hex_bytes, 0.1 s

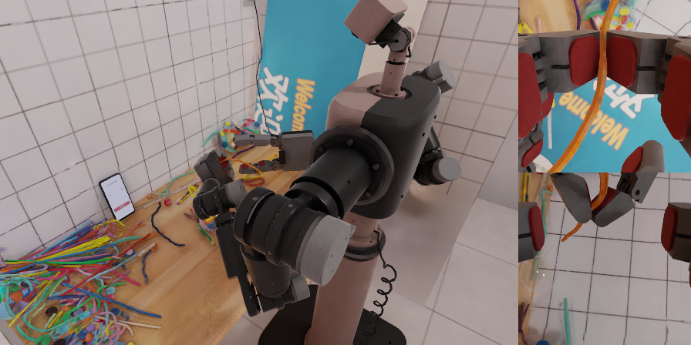R -70 600 988, -100 8 2, -8 -100 -3, 106. L -127 626 1000, 3 27 96, -45 -85 26, 7. Camera 788, 0 56 83, 100 0 0

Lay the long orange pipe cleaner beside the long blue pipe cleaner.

7BF8497D480A7FB81600080883C7C5800800800F16
